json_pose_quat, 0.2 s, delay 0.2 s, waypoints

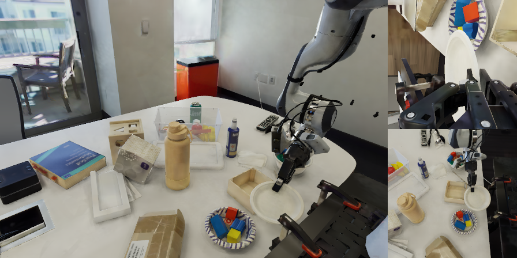R 322 -69 111, -11 88 -47, 13 -45 -88, 11. Camera 44 529 639, 66 -59 -47, -65 -76 2
{"arm": {"position": [0.322, -0.069, 0.111], "rotation": [0.516, -0.852, -0.082, 0.014], "gripper": 0.011}}

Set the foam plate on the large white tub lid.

{"arm": {"position": [0.409, -0.091, 0.131], "rotation": [0.510, -0.843, 0.128, -0.115], "gripper": 0.010}}
